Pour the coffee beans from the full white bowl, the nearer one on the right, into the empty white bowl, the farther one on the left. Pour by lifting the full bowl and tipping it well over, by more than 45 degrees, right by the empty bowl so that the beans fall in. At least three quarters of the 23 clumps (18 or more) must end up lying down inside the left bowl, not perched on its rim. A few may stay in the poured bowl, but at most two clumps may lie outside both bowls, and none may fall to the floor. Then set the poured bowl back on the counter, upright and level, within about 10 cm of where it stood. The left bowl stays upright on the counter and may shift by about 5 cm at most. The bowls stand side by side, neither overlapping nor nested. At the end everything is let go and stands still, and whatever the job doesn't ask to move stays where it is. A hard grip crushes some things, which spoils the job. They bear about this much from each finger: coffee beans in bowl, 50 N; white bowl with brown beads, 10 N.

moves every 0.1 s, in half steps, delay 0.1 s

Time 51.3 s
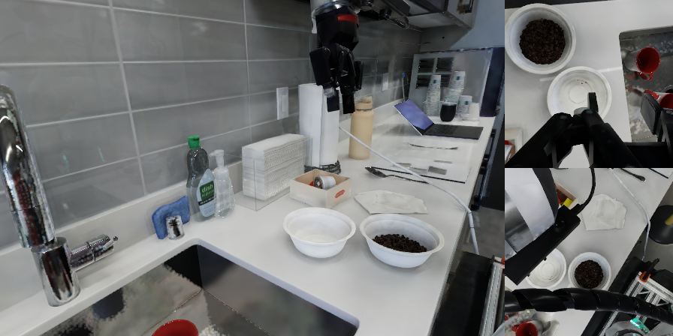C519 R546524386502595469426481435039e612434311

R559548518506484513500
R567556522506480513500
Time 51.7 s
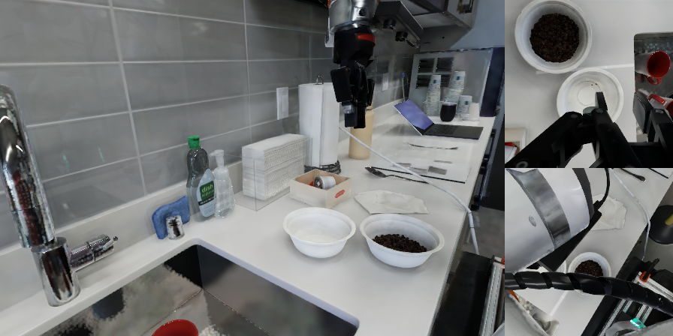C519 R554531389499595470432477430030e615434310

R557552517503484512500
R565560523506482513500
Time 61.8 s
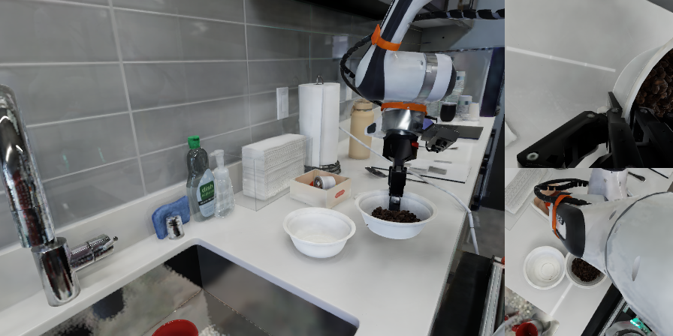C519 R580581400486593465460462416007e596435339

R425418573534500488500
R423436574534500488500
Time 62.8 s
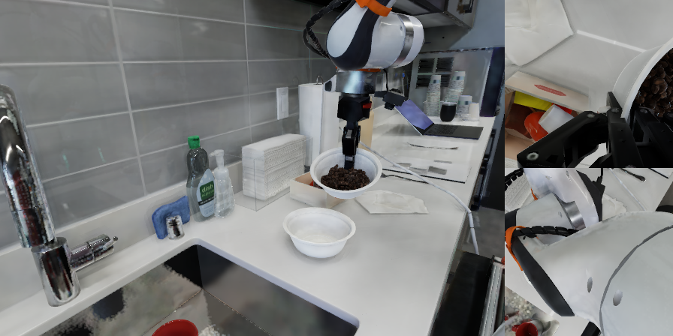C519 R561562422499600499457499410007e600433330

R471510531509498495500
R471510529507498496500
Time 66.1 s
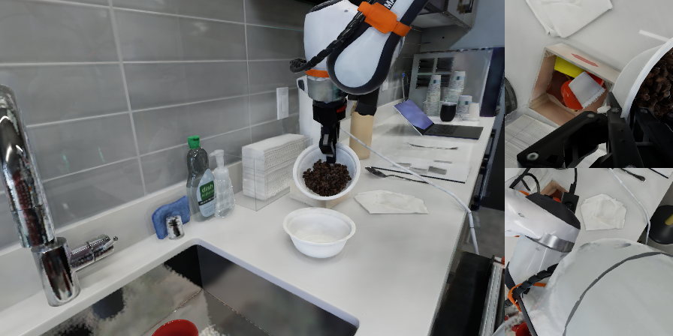C519 R552558426517593532461536416006e599433327

R495474462541498484500
R500474465539500483500
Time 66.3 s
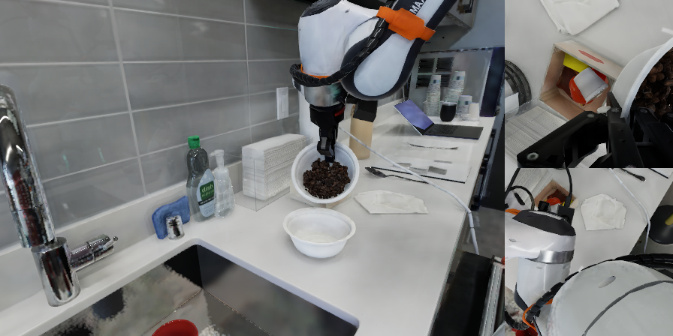C519 R550556423521587545463550421006e600433323

R501474468536500481500
R502474470536500481500
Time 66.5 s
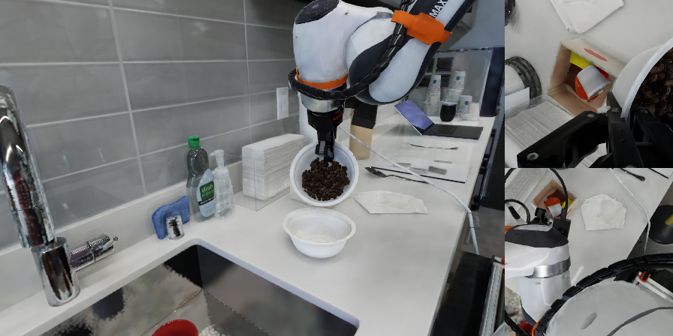C519 R549555421523583551465556425006e601432321

R502476470536500481500
R502478470534500482500
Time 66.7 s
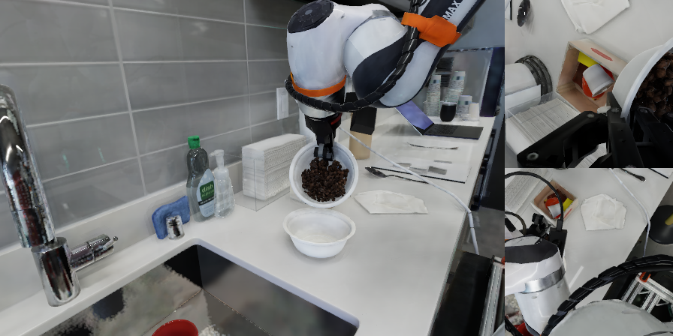C519 R548553419527576559467565432006e600432318

R499478469534498482500
R495476468534498482500
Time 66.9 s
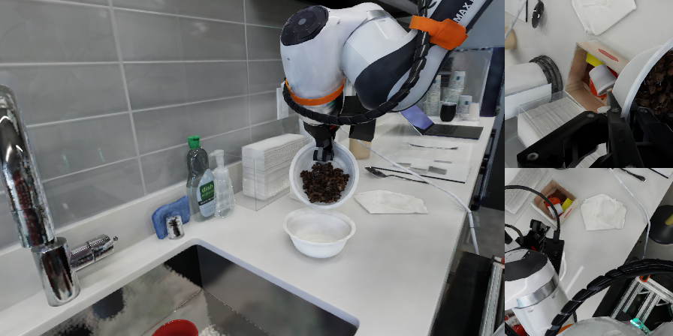C519 R548552417530571563469570436006e600432317

R493476467536498481500
R490476465536498481500
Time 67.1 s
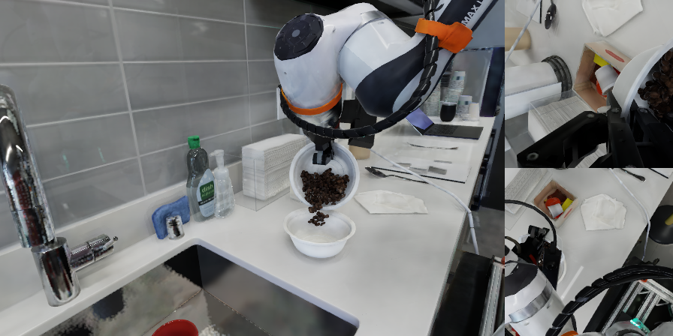C519 R547551414534563570472578443006e599432316

R489480468534496482500
R490488472530496483500
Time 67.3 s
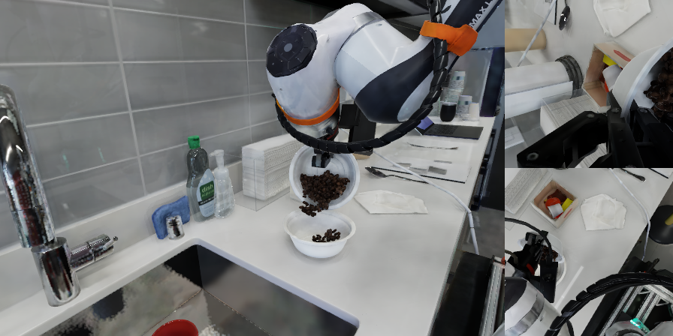C519 R547548411536555575475583450006e598432315

R490494478525496487500
R492500488518496489500
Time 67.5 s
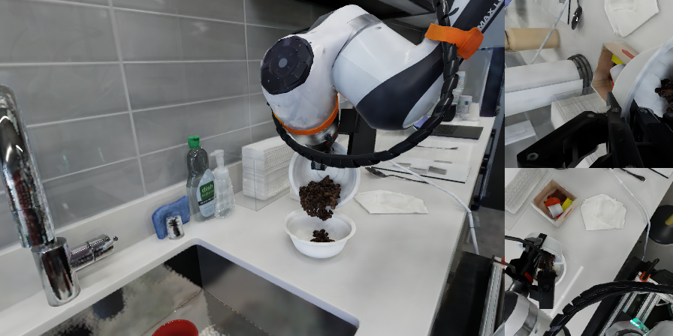C519 R546547410537551578477586455006e597432314

R493502490516498489500
R493502490516498489500
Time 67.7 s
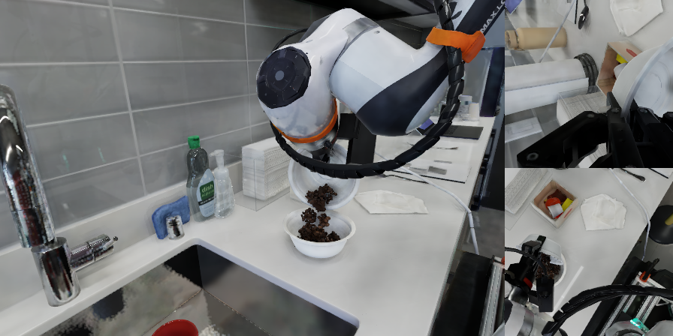C519 R546547408538547580478588458006e596432315

R490502488517498487500
R487502485517496487500
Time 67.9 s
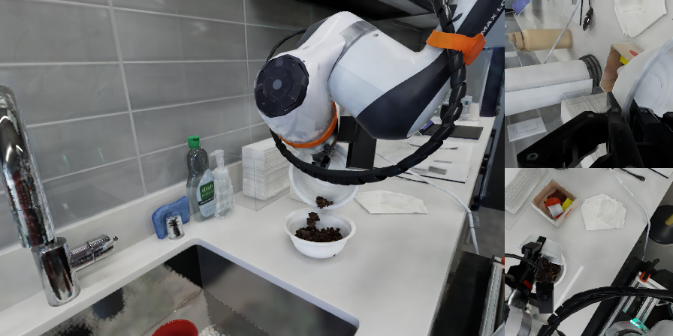C519 R546546407539543582480590462006e595433315

R487504489514496490500
R488506495510496491500
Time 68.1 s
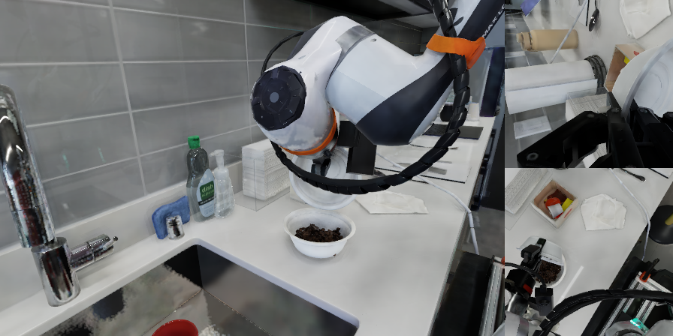C519 R546546406540540583481592465006e594433316

R490504503507496494500
R491504505505496495500
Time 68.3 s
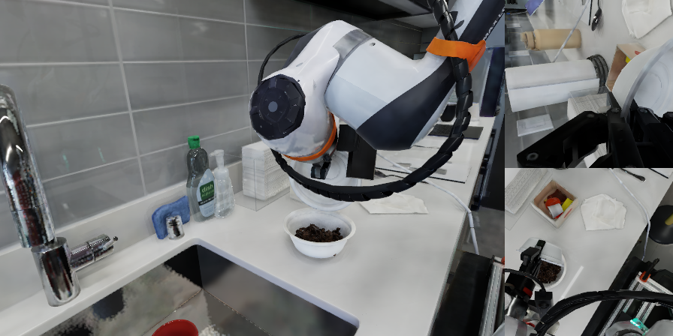C519 R545547405540538584482593466006e593433316

R491502505503496495500
R493502504503498495500
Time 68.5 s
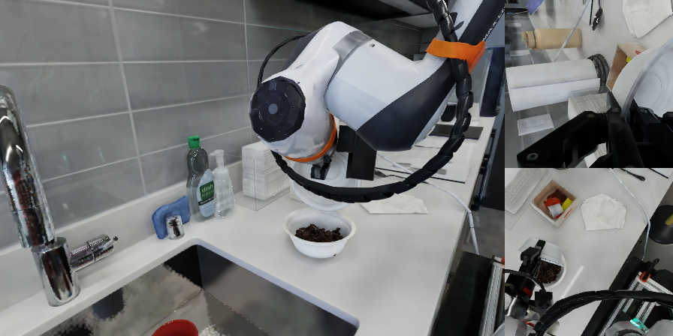C519 R545546406539537584483593467006e592433316

R492504502
R494504502
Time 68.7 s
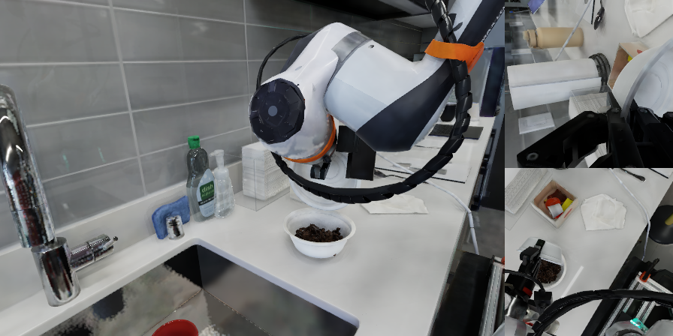C519 R545546406540537584484593467006e592433317

R496504501
hold
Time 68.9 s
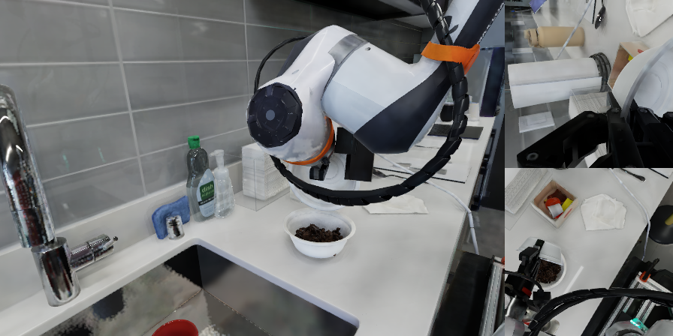C519 R544547406540536584485593467006e591433318

hold
hold
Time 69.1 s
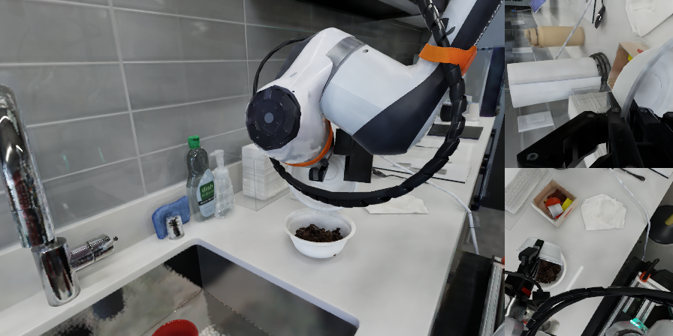C519 R544547406540536584485593467006e590433318

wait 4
R507500509491500505500
R511502518482500509500
R518510534467500516500
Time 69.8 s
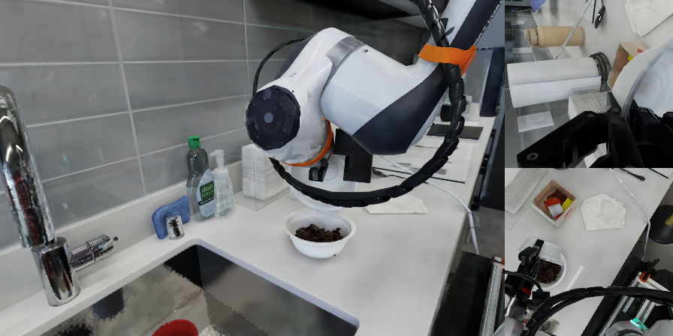C519 R544547406540537584484593467006e590433318

R526512547456498519500
R532514553450498521500
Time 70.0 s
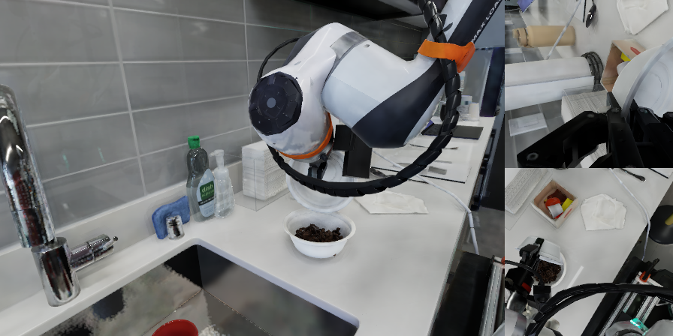C519 R544549409538544581481590460006e593433318

R533516551446498524500
R529518544445498524500
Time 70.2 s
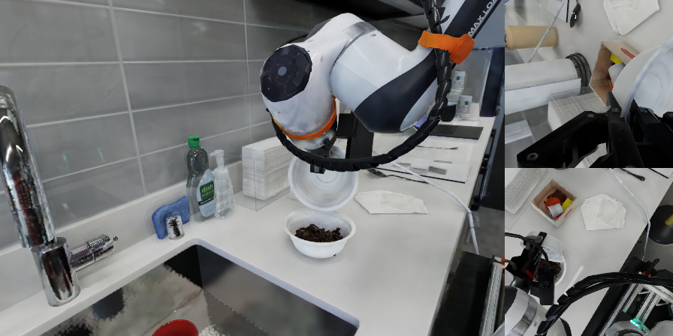C519 R548551414535558574475581448006e597432317

R522520541445498526500
R517522539447498526500
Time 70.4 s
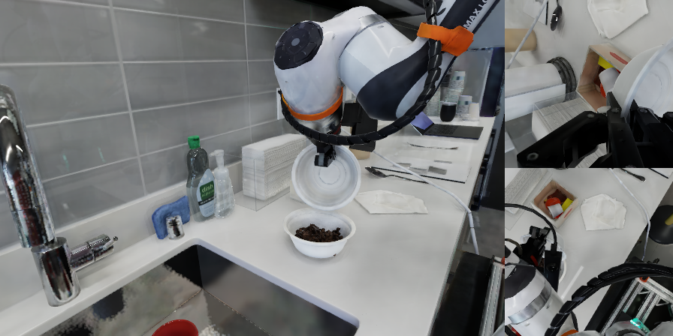C519 R550552416533567567471574440006e599432317

R517524537448496528500
R522528527448496528500
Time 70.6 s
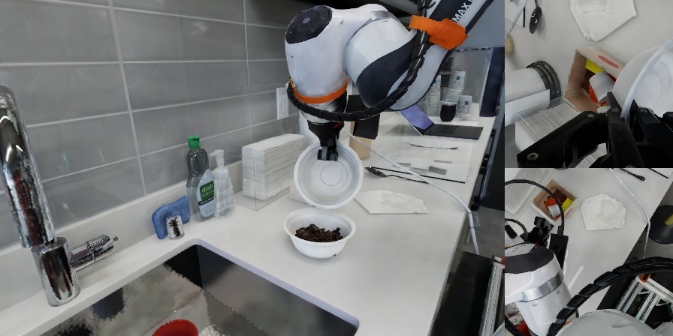C519 R552554419528579554466561429006e601432318

R526530519449496527500
R537534506449496527500
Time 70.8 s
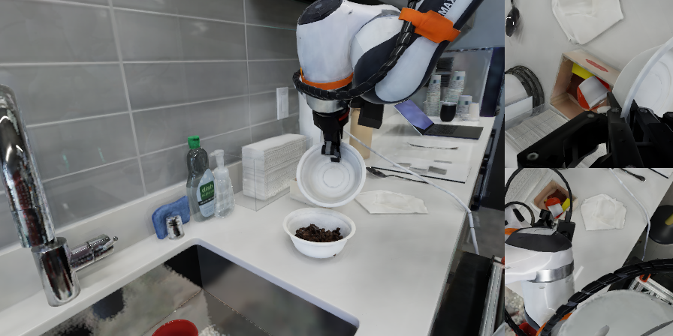C519 R555556420523587543462548421006e603432320

R542534494452494528500
R550534477452494528500
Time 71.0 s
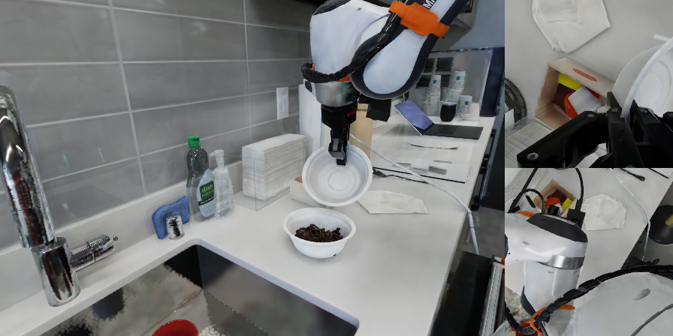C519 R558559420519592533460539417006e604433321

R552534464452494530500
R535524469467496522500
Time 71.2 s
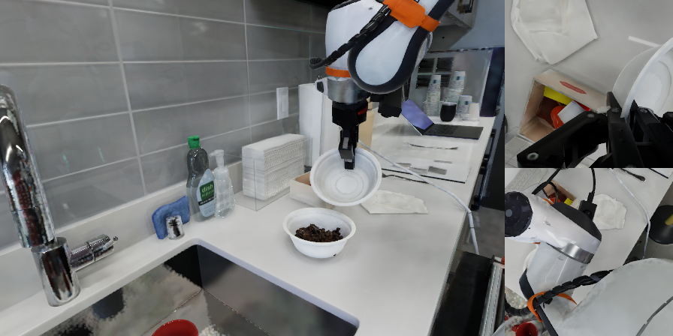C519 R564562418512598518457522412006e606433322

R538522460469496521500
R540520449467496522500
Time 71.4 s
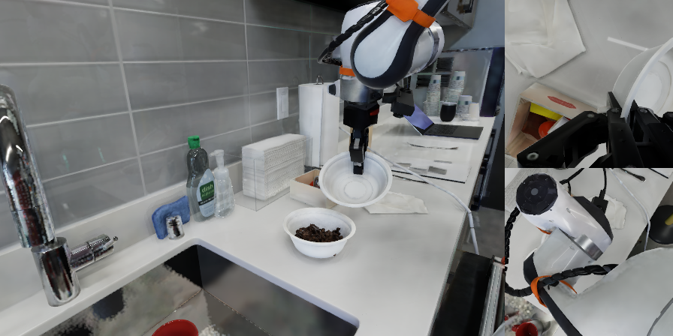C519 R568564416508599510457513411006e607433323

R534516453471496521500
R540516449469496523500
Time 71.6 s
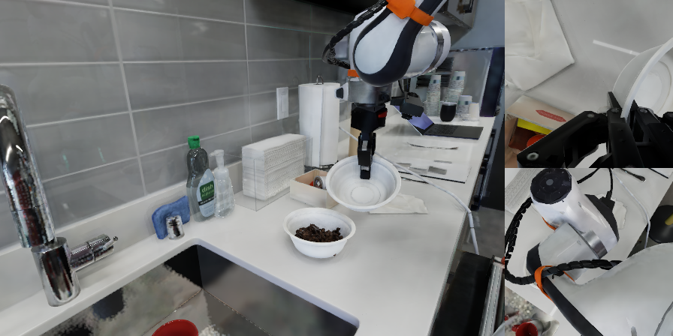C519 R572567412505600501457503410006e609433324

R542518442467498524500
R533516447471498523500
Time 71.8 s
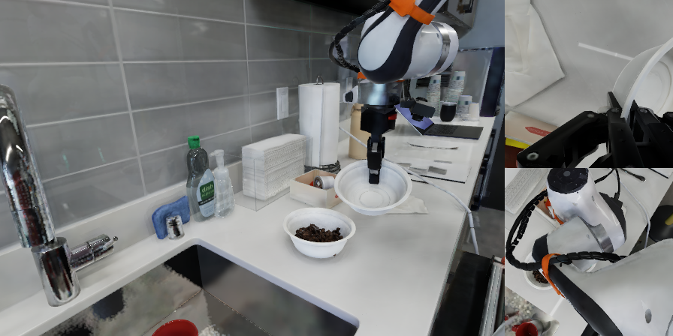C519 R574568409502600495457497410006e610433324

R531526448470498525500
R529538448468498526500
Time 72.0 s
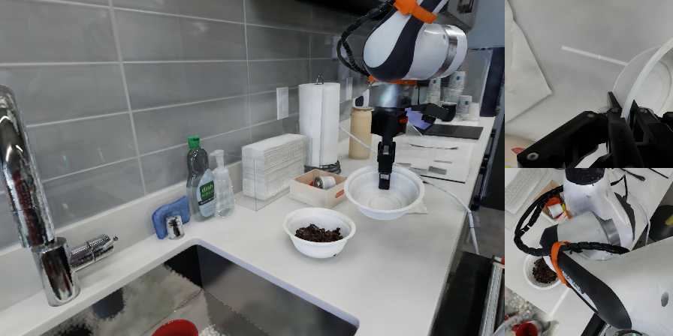C519 R578570405498599487457487411006e611434325

R525540455471498523500
R523558464471498521500
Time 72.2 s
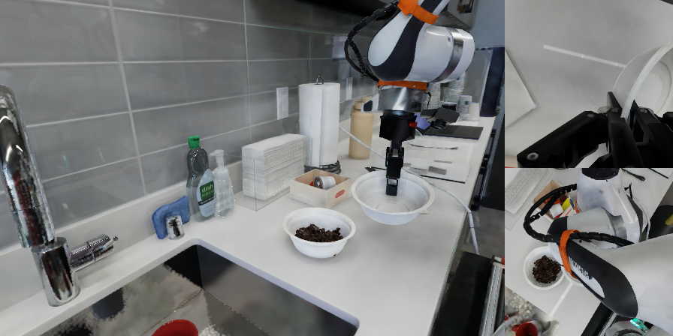C519 R580573400492597478458477412006e611434326

R519568472470498519500
R518570482471498517500
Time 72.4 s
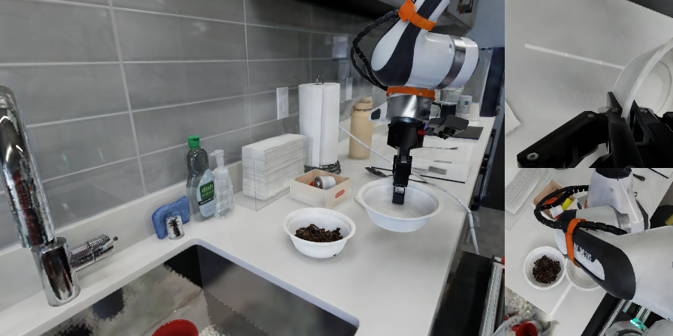C519 R582577396486595470459467415006e609434329

R519568501481498507500
R516562514490496501500
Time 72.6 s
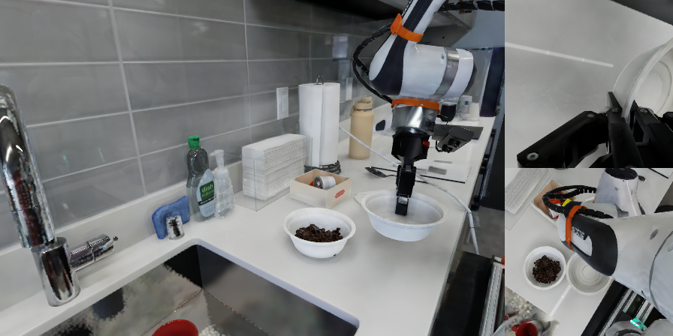C519 R582581393481591463461459418006e602434335

R512554519
R506544519
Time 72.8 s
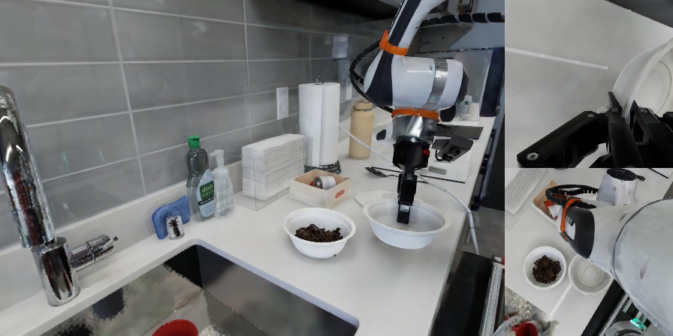C519 R584587392482590460461456419006e593436342

R503534518
R501528518
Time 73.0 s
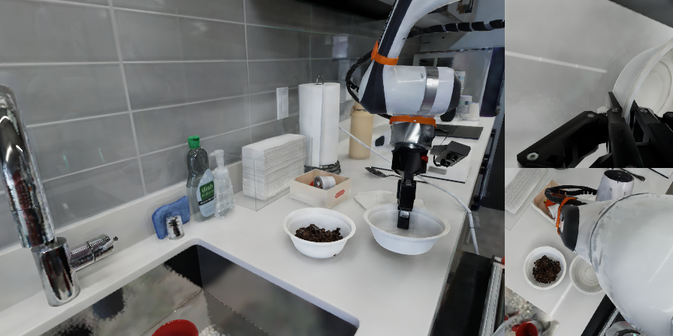C519 R584589392483589459462455419006e589437344

R501524518
R502522520505502505500
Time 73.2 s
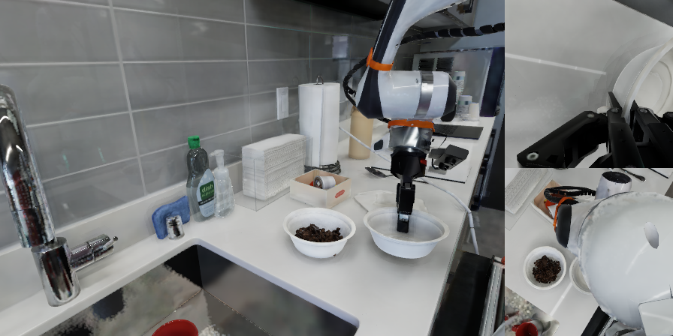C519 R584591392483589458462455419006e586438346

R504522520505502505500
R506522521505502505500
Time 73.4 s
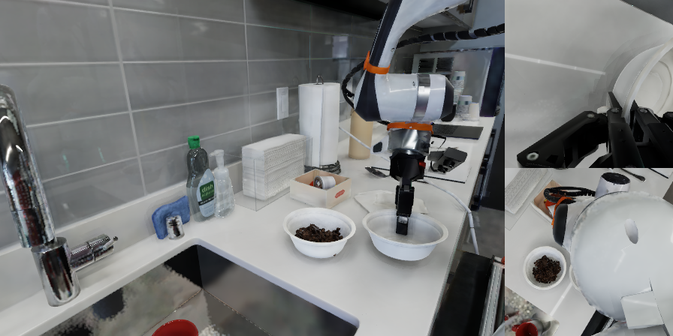C519 R583592392483589458462454420006e584439348

R508518521507502502500
R508512521507502502500
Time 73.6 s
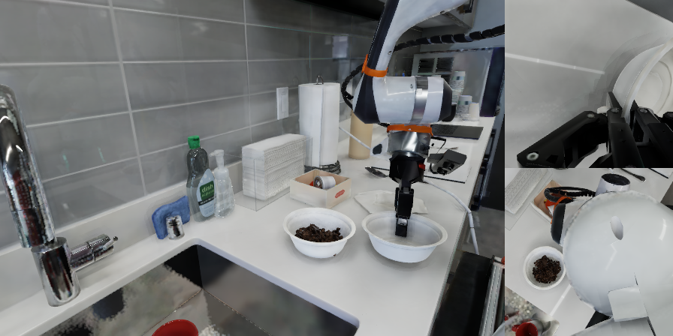C519 R583593392483589457462454420006e583440348

R506508521507502502500
R504506522507502504500
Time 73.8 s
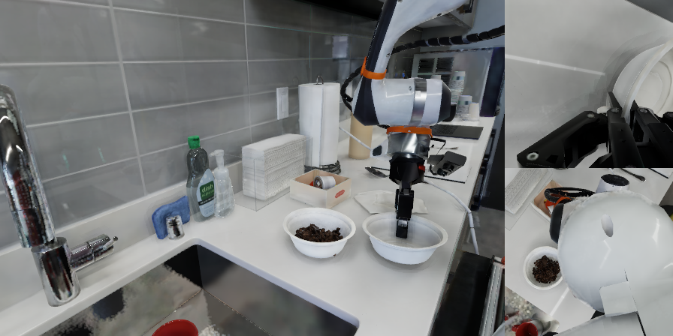C519 R583594392483589457462454420006e582440349

R504504522507502504500
R504504522507502504500
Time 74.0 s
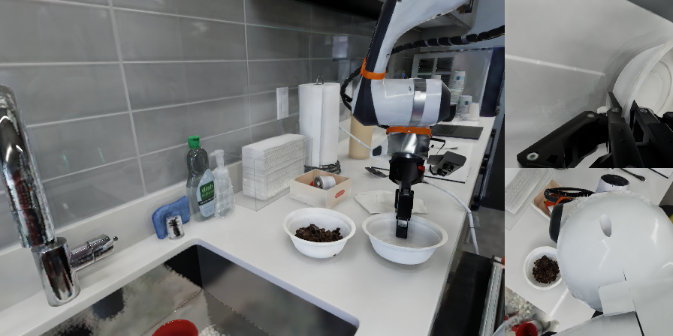C519 R583594392483589458462454420006e582440349

R505504517505502503500
R505504511
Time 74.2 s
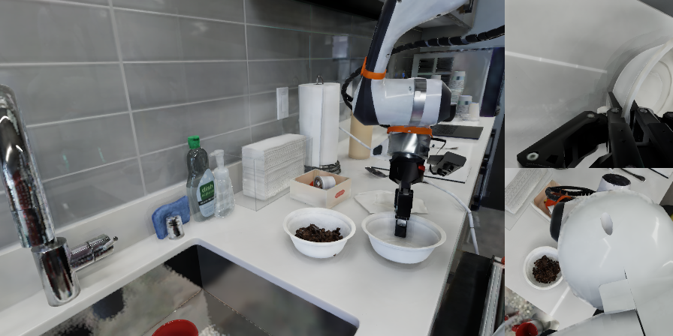C519 R584594394482589459462455419006e582441350

R502502506
hold
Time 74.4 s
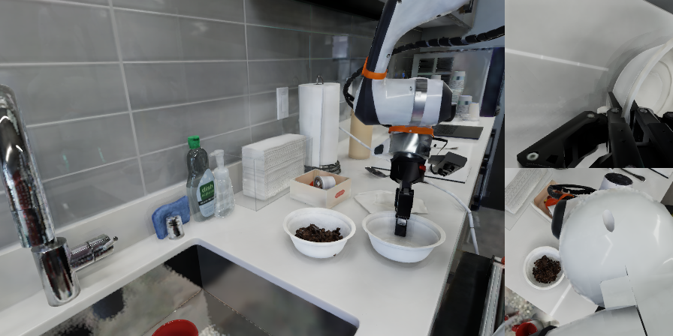C519 R584595395481590460462456419006e582441350

hold
hold
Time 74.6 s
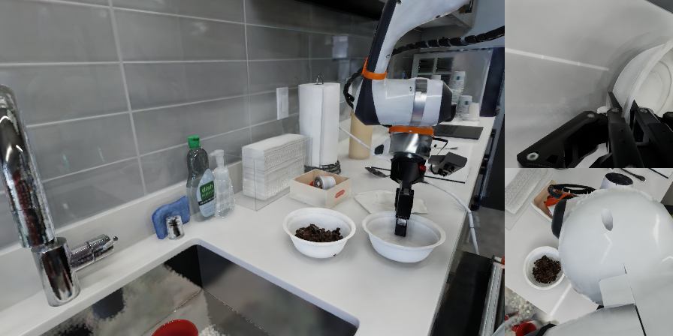C519 R584595395481590460462456419006e582441350

hold
hold
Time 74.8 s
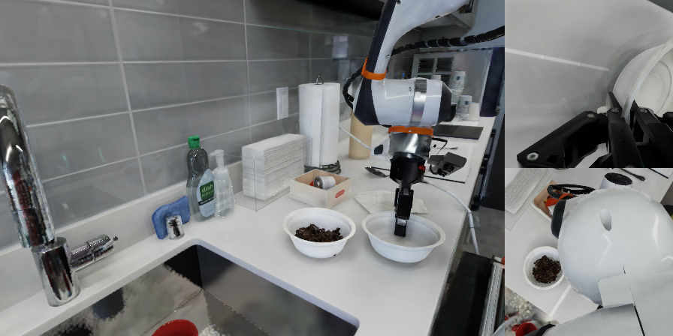C519 R584595395482590460462456419006e582441350

R500500500500500500508
R500500500500500500508
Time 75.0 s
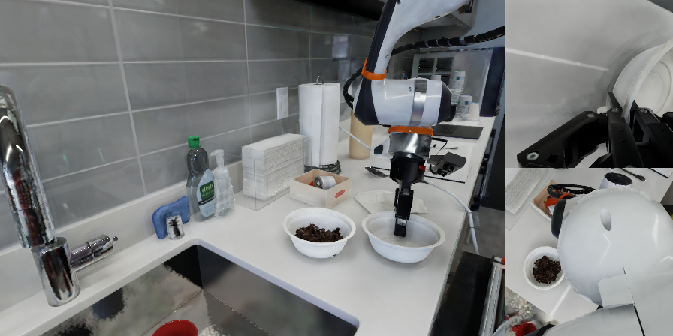C519 R584595395482590460462456419007e582441350

R500500500500500500506
hold
